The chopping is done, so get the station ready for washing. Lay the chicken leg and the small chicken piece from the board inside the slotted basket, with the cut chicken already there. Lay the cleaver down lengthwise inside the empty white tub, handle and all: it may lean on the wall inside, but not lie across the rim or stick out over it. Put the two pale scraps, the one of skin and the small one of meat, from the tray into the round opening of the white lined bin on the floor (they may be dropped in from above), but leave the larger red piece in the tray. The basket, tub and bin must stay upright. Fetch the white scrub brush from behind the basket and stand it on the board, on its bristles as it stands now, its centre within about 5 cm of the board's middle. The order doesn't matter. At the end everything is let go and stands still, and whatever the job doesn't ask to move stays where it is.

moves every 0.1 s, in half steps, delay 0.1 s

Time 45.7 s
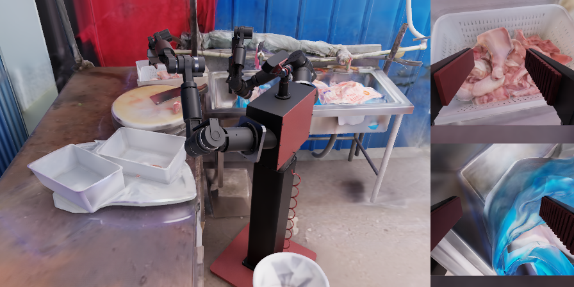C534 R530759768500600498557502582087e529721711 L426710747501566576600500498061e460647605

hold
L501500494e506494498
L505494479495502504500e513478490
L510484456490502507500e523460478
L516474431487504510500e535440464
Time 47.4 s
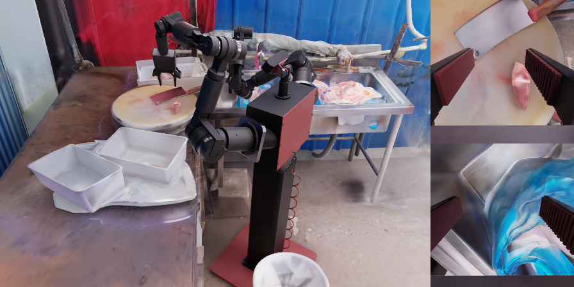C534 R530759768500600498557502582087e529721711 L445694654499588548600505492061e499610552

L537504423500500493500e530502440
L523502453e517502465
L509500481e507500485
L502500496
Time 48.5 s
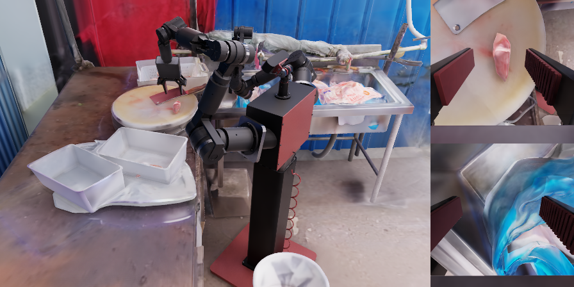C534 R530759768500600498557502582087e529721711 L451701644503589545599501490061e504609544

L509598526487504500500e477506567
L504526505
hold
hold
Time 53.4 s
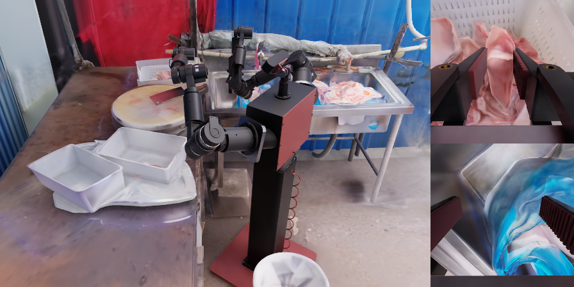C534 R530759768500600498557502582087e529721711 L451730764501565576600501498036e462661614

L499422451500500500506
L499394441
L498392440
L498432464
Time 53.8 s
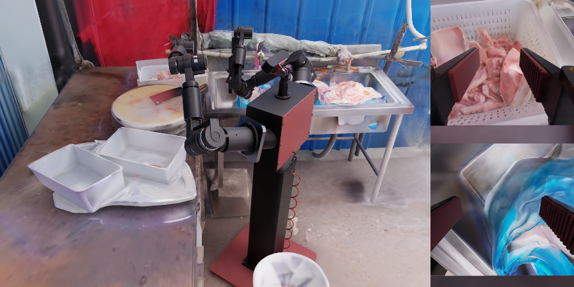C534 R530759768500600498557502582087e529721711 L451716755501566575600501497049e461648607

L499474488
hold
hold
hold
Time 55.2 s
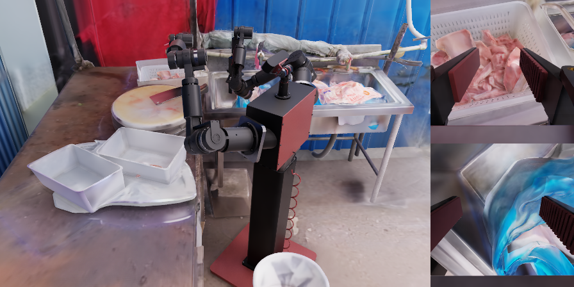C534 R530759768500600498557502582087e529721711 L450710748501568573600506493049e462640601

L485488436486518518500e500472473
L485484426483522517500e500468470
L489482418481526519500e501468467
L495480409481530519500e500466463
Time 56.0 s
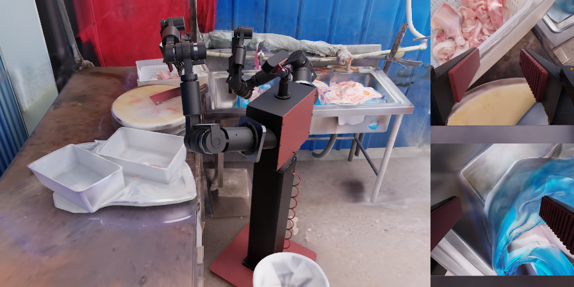C534 R530759768500600498557502582087e529721711 L448703711508586551580525445049e461627587

L522468399488540507500e501470454
L526466404490540503500e500476460
L529468411492538503500e501478462
L528470420494534502500e500480463
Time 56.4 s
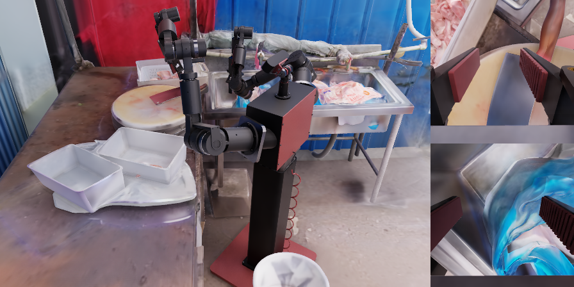C534 R530759768500600498557502582087e529721711 L452698694517590541561524424049e462622579

L527474428496532501500e500484470
L521478445499526498500e501488474
L516482458499518498500e501492482
L511488474499510498500e500496490
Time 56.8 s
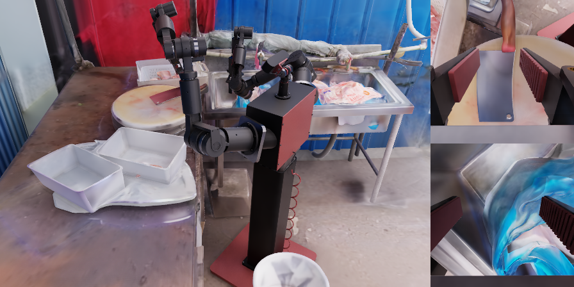C534 R530759768500600498557502582087e529721711 L457694680524591534543522412049e462619573

L506496491e500500497
hold
hold
hold
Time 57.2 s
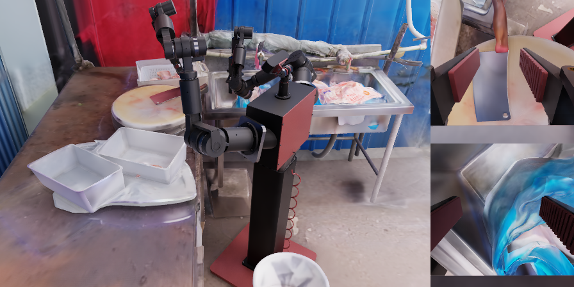C534 R530759768500600498557502582087e529721711 L458693678526591533540521411049e462619574

hold
L513548520493500498500e509514536
L538640554484498492500e526548600
L547672557481496491500e532560613
L525604527488498497500e518538564
L505528506
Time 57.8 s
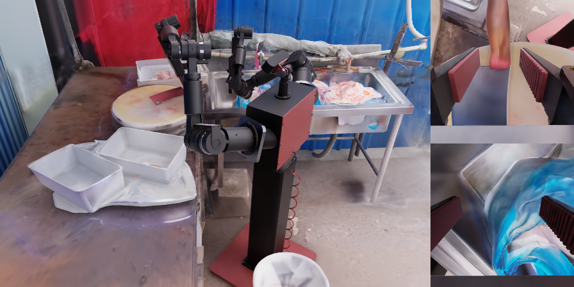C534 R530759768500600498557502582087e529721711 L465716686529592525542511410049e466625587

hold
hold
hold
hold
L500500500499498498460
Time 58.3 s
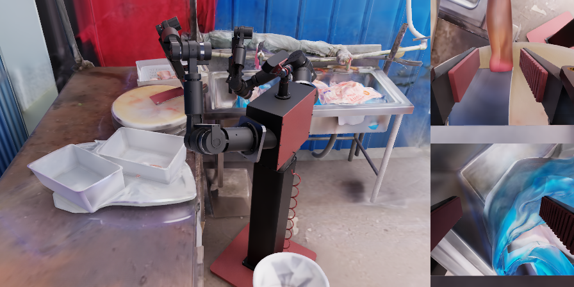C534 R530759768500600498557502582087e529721711 L465717687529592525542511410049e466627589

L500500500499498498460
L498484497504500489462
L495466496510500480471
L486448495514498472471
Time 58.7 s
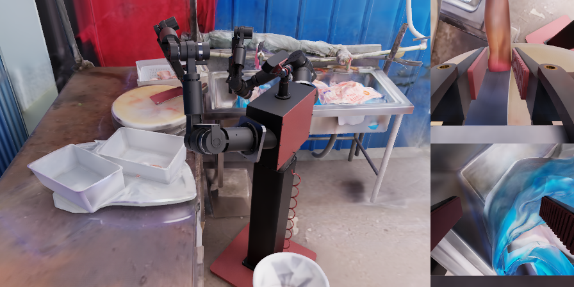C534 R530759768500600498557502582087e529721711 L464714686535589527543511410029e461627586

L482440493515498467471
L478440491515498464490
L474440489517500465490
L469442485517500465490
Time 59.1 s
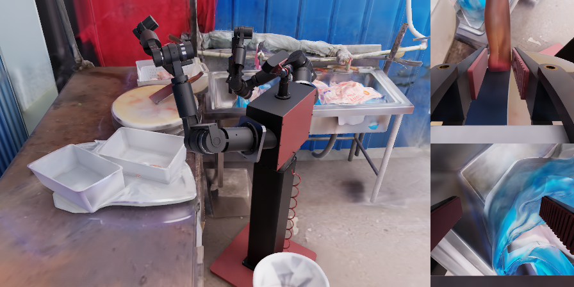C534 R530759768500600498557502582087e529721711 L461704685552577535545510411029e448629580

L465444483516498468490
L469452481511498477490
L473458480505498486490
L475458476502500493490
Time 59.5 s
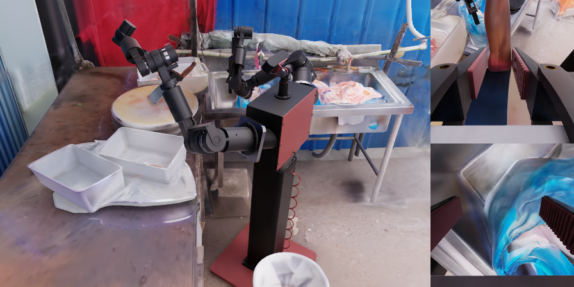C534 R530759768500600498557502582087e529721711 L455694681565563542547509412029e436634573

L474456472
L472452469
L472450469
L481468481
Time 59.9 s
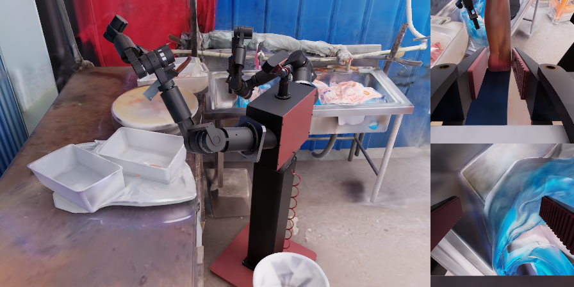C534 R530759768500600498557502582087e529721711 L450685675567562542547508412029e434634570

L494488495
hold
hold
L493498500500494503490e506492491
L470496500498484507490e518474477
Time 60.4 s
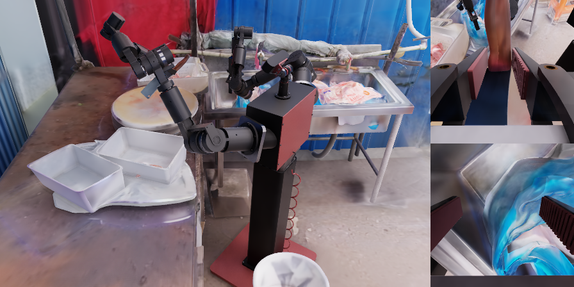C534 R530759768500600498557502582087e529721711 L448683673566562543548509413029e435632567

L439490495495468514490e535454457
L404482484494452519490e553438434
L375468465498442521490e569430412
L350456439503434520490e579432395
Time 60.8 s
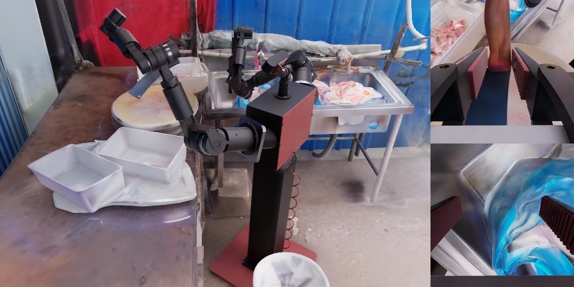C534 R530759768500600498557502582087e529721711 L433681671546569555568512428029e442624558

L338446408509428518490e587442379
L342444383512428513490e589456367
L355448368518430507490e584474371
L379458363520440503490e577488379
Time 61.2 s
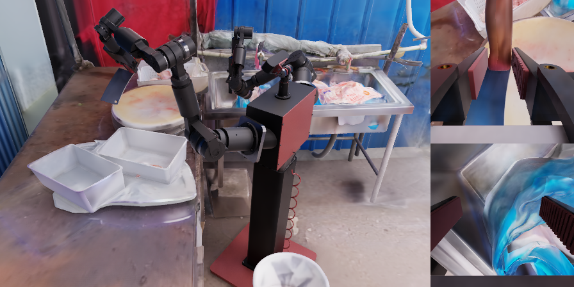C534 R530759768500600498557502582087e529721711 L401672652505569573593523472029e458614535

L407474374520450500490e563500396
L438486402516462498490e548506420
L466492441509480498490e529506451
L488496477504494499490e510504480
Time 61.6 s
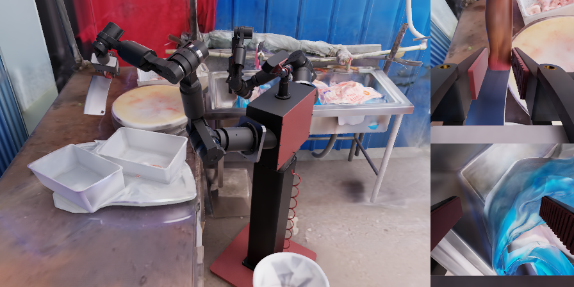C534 R530759768500600498557502582087e529721711 L383668628480560578597523507029e469613516

L496498495
hold
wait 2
L487504480498492501490e513498498
L456516420494472499490e538498487
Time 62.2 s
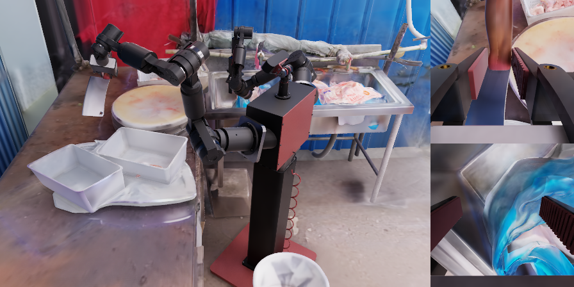C534 R530759768500600498557502582087e529721711 L382668626479559578597523509029e473614513

L422526341492448496490e567500473
L410532273494430492490e593504464
L422534229498422491490e606512459
L451538218504420492490e612522457
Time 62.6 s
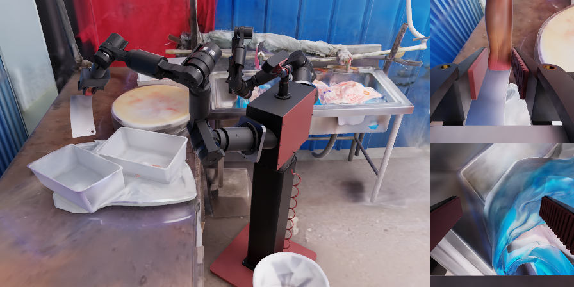C534 R530759768500600498557502582087e529721711 L367674592454564562587518546029e485614509

L480538241510428493490e606528462
L501534296511444494490e583526471
L509524374508466497490e551520482
L508510450502486499490e524508492
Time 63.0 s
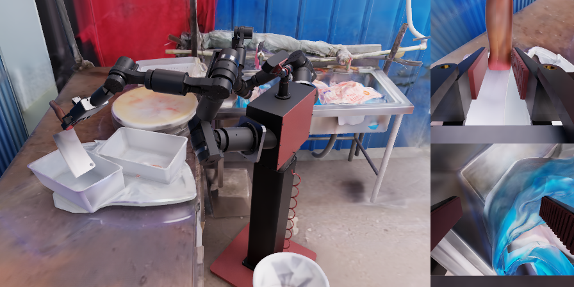C534 R530759768500600498557502582087e529721711 L363682545434564539558510581029e503619502

L502500489
L500500500
hold
hold
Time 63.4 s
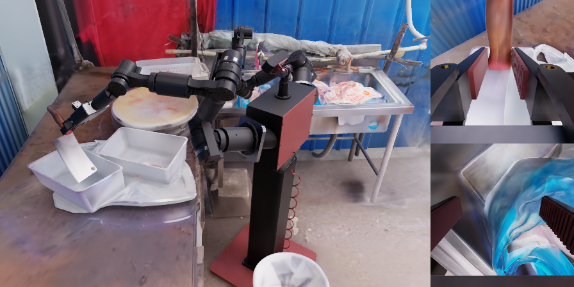C534 R530759768500600498557502582087e529721711 L363683541433564537555509583029e504619502

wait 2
L496510505498500497490e490496503
L489536516492502489490e462482523
L479574525482504479490e426466552
L476612528475502469490e394460576
L479642525471500464490e372468589
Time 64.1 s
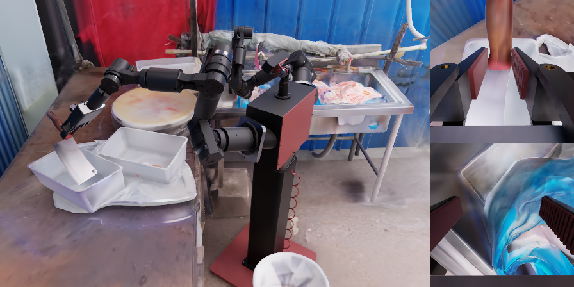C534 R530759768500600498557502582087e529721711 L360692544440573532557511582029e495616508

L485662513469500461490e360482593
L496668498470498460490e358500587
L505656486475496463490e373514574
L510626480480496470490e399522555
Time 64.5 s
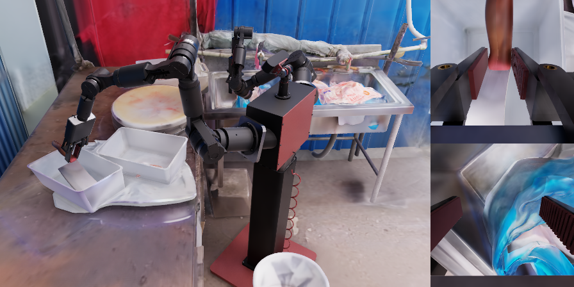C534 R530759768500600498557502582087e529721711 L358723547462591515559511580029e470612525

L510580483489496481490e435518533
L504534492497498492490e473508515
L502510496
hold
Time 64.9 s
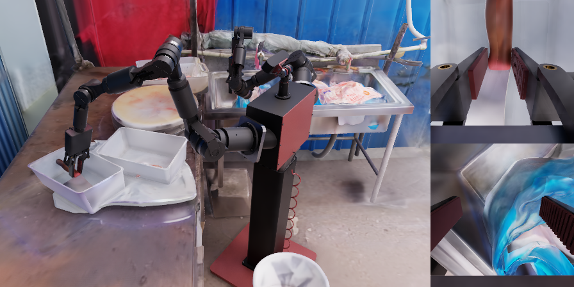C534 R530759768500600498557502582087e529721711 L359736545472596508559510580029e458615531

hold
hold
L502500499499500498521
L502500499499500498521
L513458498499500498520
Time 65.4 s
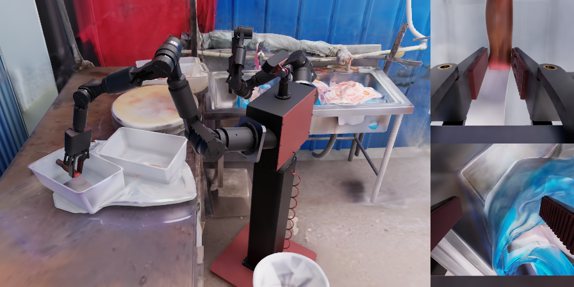C534 R530759768500600498557502582087e529721711 L359736544472596508559510580036e458615532

L524416495499500498507
L525392494
L527392493
L527392493
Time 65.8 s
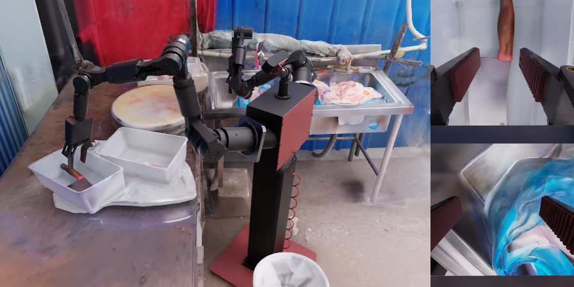C534 R530759768500600498557502582087e529721711 L364721543474596507559510580048e465612531

L528394494
L526394495
L528392494
L515436497
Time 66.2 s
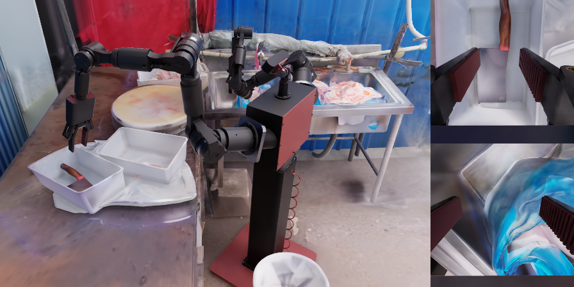C534 R530759768500600498557502582087e529721711 L370700541474596507559510580048e474611529

L503478500
hold
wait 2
R473468520504494509460
R445438540507488517460
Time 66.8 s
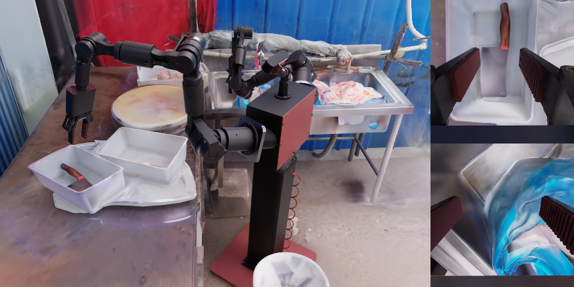C534 R529759768499600498557502582083e529720712 L371694541473596507559511580048e476610529

R432422550508486521460e495456554
R432422550509486523475e497458557
R436424552509486523494
R435422550508486521500
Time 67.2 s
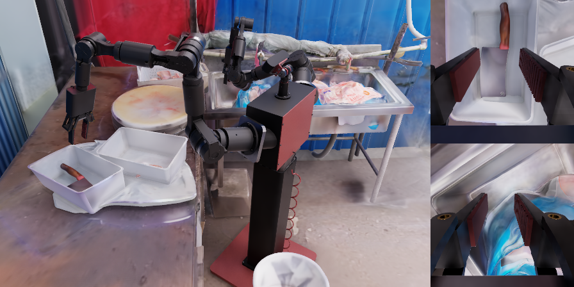C534 R516744778485599503548505588033e528712721 L371694541473596507559511580048e476610529

R432420550508486521500
R432420550509486523500e504452546
R432422550509486523500e510458550
R436422552508484521500
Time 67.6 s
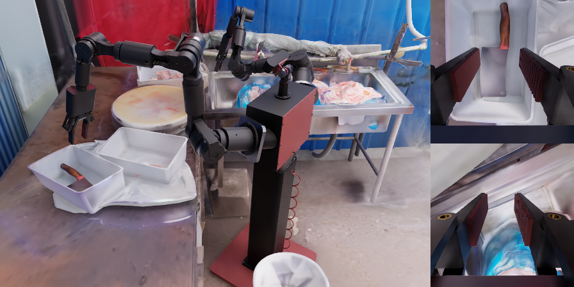C534 R502729788469595507538506592033e528700728 L371694541473596507559511580048e476610529

R435422550508484521500
R434422549509486523500
R434422549509486523500e518464549
R434420549508486521500e524466557
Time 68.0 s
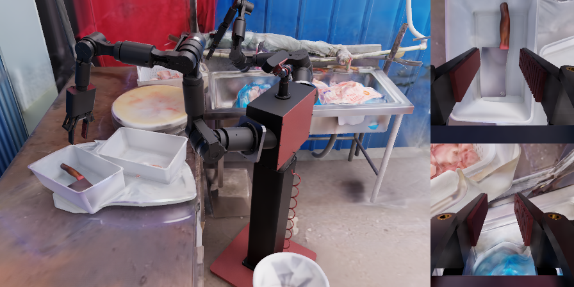C534 R488713798454588508526505596033e530690735 L371694541473596507559511580048e476610529

R438422551508486521500
R437424549508486521500
R434422549508486521500
R434420549508486521500e536460553
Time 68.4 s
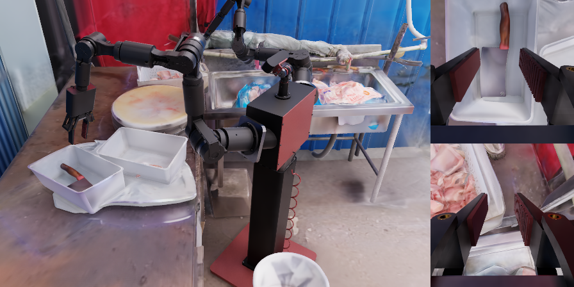C534 R475698808441580508516502599033e534681744 L371694541473596507559511580048e476610529

R463452527505490514500e526484543
R494488512
hold
hold
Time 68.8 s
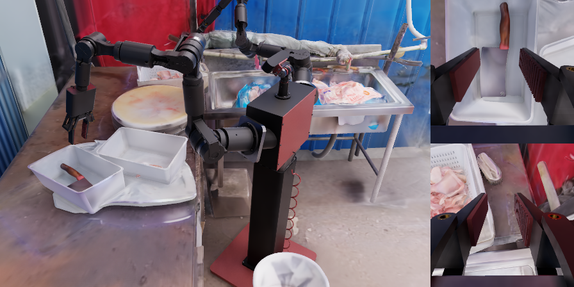C534 R468689813433574507511500599033e538676750 L371694541473596507559511580048e476610529

hold
R498496501e500500500
R491484504502502503500e502500503
R478470507506502505500e505502506
R466456508510502507500e507502510
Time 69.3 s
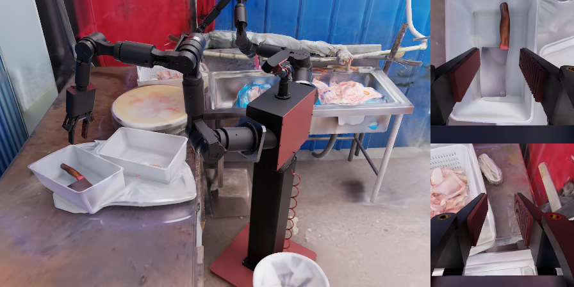C534 R466687813433573508511499599033e538677750 L371694541473596507559511580048e476610529

R458446506513500510500e511500514
R450440502514500512500e513500518
R442440496511500512500e515500521
R436444488510500513500e519498526
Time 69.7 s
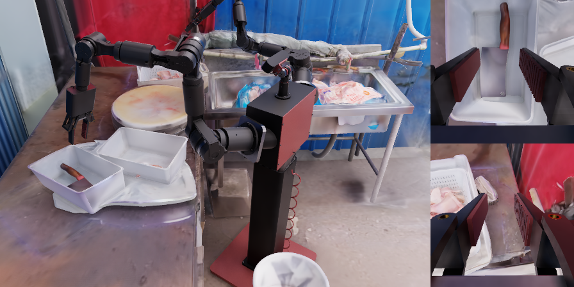C534 R457676813427567514512493599033e540677753 L371694541473596507559511580048e476610529

R436450480507498512500e523500528
R435464473503496510500e524500529
R437480472497498510500e528500531
R440496470492500509500e529504533
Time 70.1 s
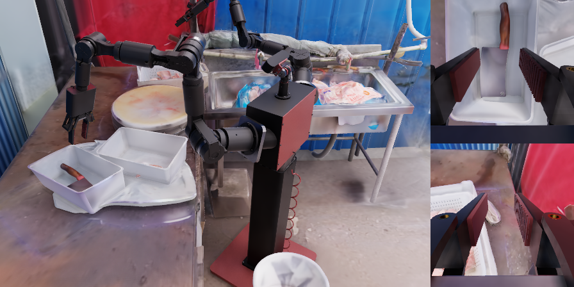C534 R443667809421560515512492599033e545677759 L371694541473596507559511580048e476610529

R448512474488500507500e532504533
R456528480482502506500e535502534
R463538487478504504500e537502533
R473546497475506503500e537500533
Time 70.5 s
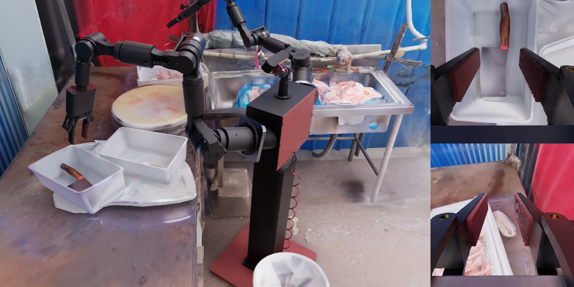C534 R432669803418557509514505599033e551677765 L371694541473596507559511580048e476610529

R484552509471510501500e538502531
R493552520471512501500e539500529
R499552528471514501500e537500527
R506548535471516501500e535500524
